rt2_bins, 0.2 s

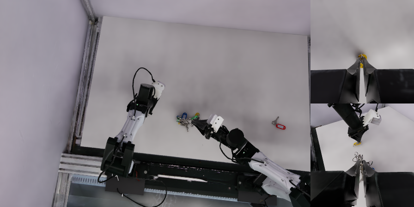R 229 29 201, 45 88 -13, 89 -46 -1, 1. L 317 238 43, 44 -21 -87, -44 -90 -1, 3. Camera 11 173 1369, 23 3 -97, 11 -99 0

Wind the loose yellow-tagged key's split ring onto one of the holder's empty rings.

0 128 128 128 128 128 128 255 128 128 128 128 128 128 255
